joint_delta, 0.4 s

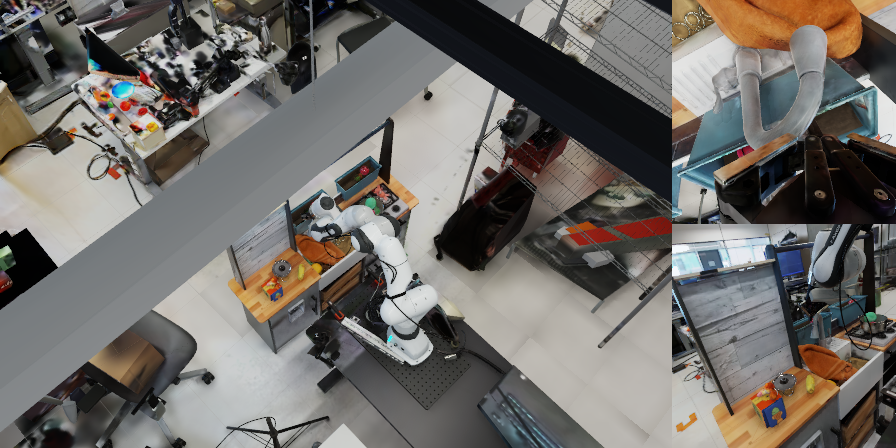R joints -14 49 8 -97 -13 171 27, 764 -70 360, 42 0 -91, 38 91 18, 0. Camera -612 942 3153, 39 -34 -86, -64 -76 1

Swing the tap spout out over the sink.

R470436500370494568490500
